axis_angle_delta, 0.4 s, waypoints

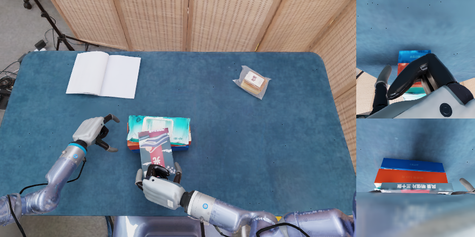R 325 31 183, 55 9 -83, -18 98 -1, 95, tips -34 70 136, -44 151 145, -40 75 88, -58 70 83, -71 71 70. L 458 202 78, 3 -69 -72, 100 4 1, 97, tips 6 71 139, 17 157 145, 25 77 92, 37 78 76, 51 81 63. Camera 229 -23 834, 37 0 -93, 1 -100 1

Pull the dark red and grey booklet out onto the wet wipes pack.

right position: 4.8 0.7 -0.3; rotation: 0.06 -0.03 -1.00 5.4; gripper: 8.0; thumb: 0.0 -0.1 0.0; index: 0.0 -0.1 0.0
left rotation: -0.61 0.36 0.71 0.1; gripper: 10.3; thumb: 0.0 0.0 0.0; index: 0.0 0.0 0.0
